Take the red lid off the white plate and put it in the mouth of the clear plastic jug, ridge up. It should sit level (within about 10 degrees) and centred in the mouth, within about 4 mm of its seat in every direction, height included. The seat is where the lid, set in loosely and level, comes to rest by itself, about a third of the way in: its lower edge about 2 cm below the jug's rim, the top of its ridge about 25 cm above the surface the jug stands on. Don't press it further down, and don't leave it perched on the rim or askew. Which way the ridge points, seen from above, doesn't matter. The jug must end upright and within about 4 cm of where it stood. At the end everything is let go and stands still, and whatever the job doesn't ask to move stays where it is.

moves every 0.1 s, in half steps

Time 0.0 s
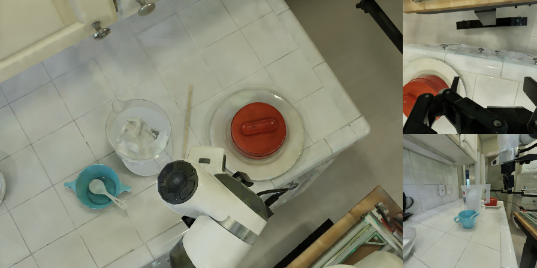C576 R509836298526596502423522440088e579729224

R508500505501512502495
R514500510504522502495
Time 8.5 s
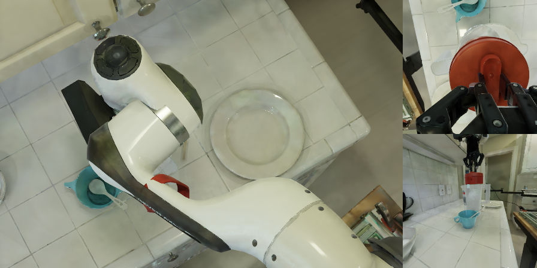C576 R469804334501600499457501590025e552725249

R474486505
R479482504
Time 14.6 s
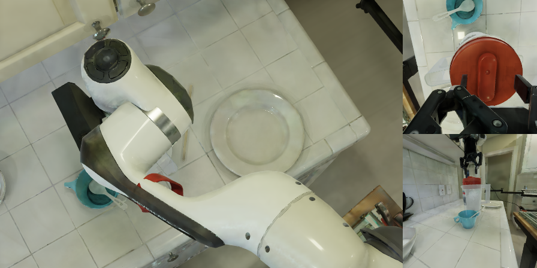C576 R464804334500600500456500590072e551725251

R556410454497500499519
R553432453496500501512
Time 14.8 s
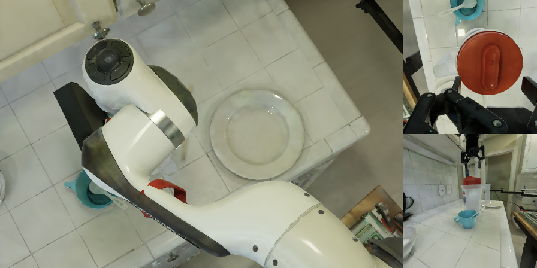C576 R468798332501600501457499590086e553725247

R542454458
R531474463495496503500
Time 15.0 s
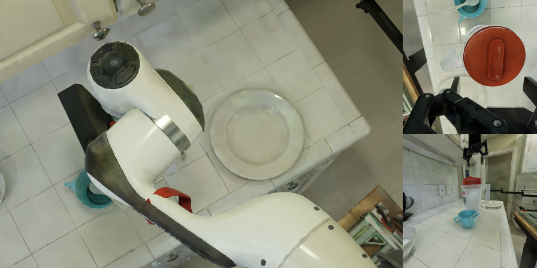C576 R470795331501600502458499591088e554725244

R527486468493496504500
R525490469492496503500
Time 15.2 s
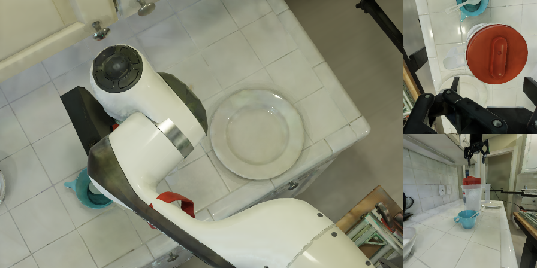C576 R471794330502600503458498591088e555725242

R524490470492496503500
R519490474493496504500
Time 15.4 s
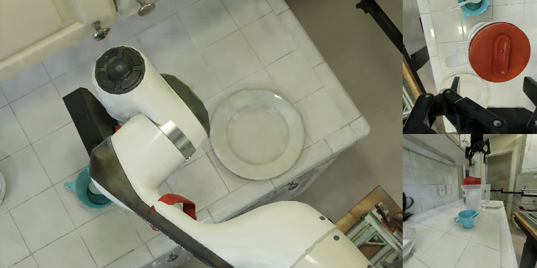C576 R472794329502600502458499591088e555725241

R514492477492494505500
R510492479492494505500
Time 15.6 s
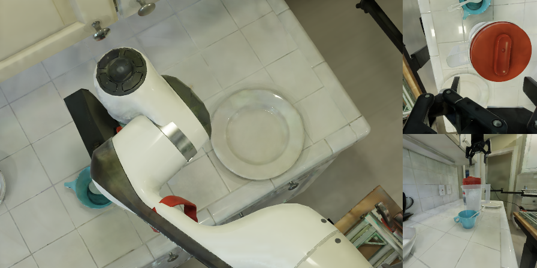C576 R473794329502600502458499591088e556725240

R509492480492494505500
R509494480493496504500
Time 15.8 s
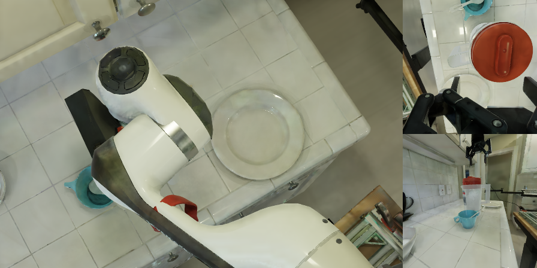C576 R473794328501600501457499590088e556725240

R508494483495496503500
R506496487
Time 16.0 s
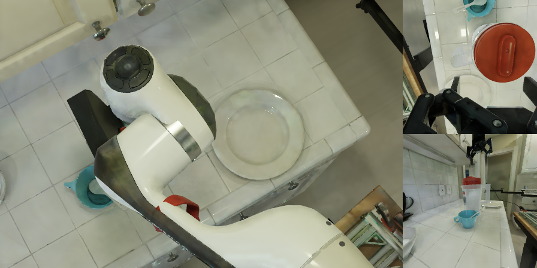C576 R474793327500600500457500590088e556725239

R502498492
hold
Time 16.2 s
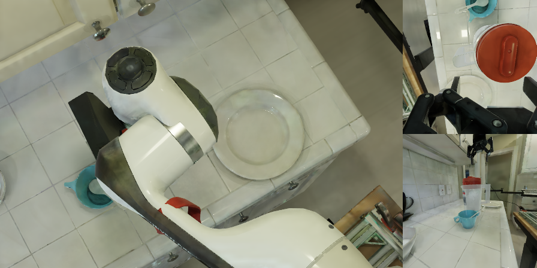C576 R474793326500600500456500590088e557725238

hold
hold
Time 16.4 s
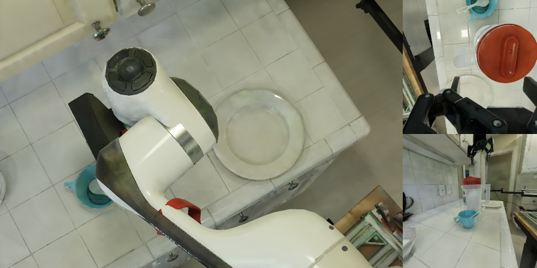C576 R474793326500600499456500590088e557725238

hold
R498500504
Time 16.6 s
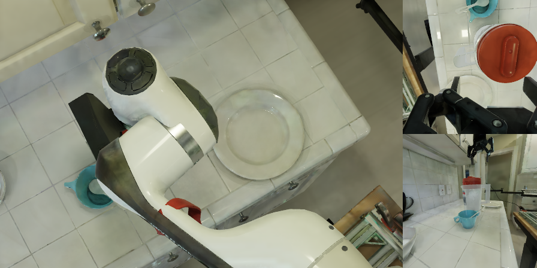C576 R474793326500600499456500590088e557725238

R498500504
R498500504
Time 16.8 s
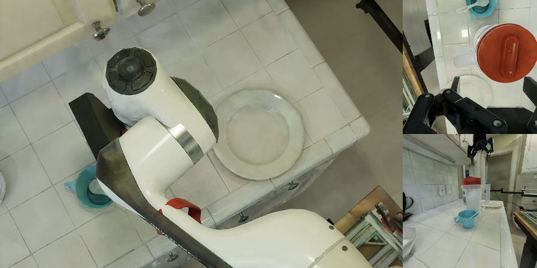C576 R474793326500600499456500590088e557725238

R498500504
R498500504
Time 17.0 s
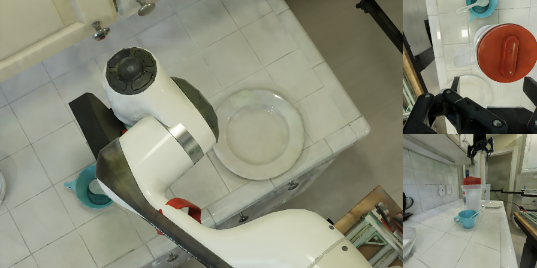C576 R474793326500600499456500590088e557725238

R498500504
R498500504
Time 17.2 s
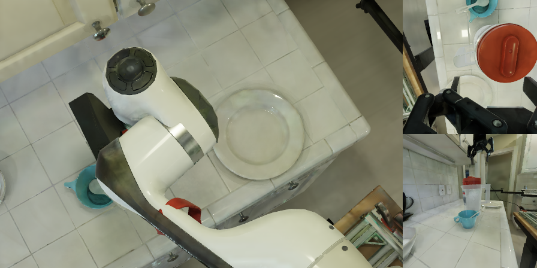C576 R474793326500600499456501590088e557725238

R498500504
R498500504
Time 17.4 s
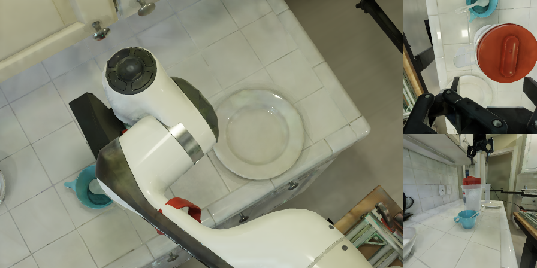C576 R474793326500600499456501590088e557725238

R498498504
R497498502
R497498502
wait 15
done
